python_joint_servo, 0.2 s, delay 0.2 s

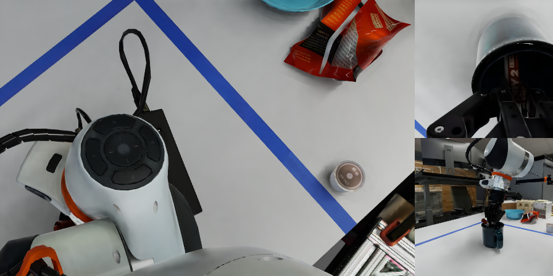R joints 41 -5 -39 -161 36 163 -94, 397 30 82, 12 24 -96, -88 47 1, 17. Camera 240 -27 887, 13 -16 -98, -76 -65 0
arm.servo_j([0.718, -0.092, -0.678, -2.808, 0.629, 2.848, -1.643])
arm.gripper.move(0.017)

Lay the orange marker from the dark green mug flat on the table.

arm.servo_j([0.412, -0.403, -0.433, -2.840, 0.197, 2.649, -1.233])
arm.gripper.move(0.000)
